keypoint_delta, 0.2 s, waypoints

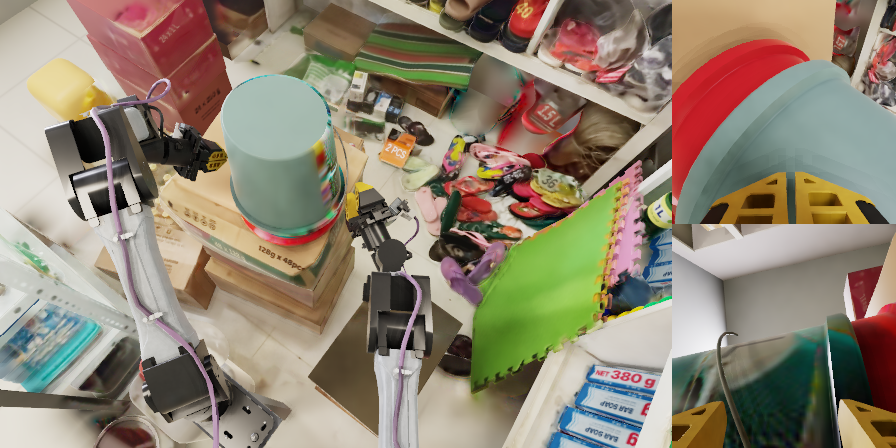R 44 810 456, -39 -18 90, -27 96 8, 51. L -255 778 528, 69 65 32, 39 -71 58, 0. Camera 702, 0 91 42, 100 0 0

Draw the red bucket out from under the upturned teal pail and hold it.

R501531485509522512507513501 L497499498497508492496507492
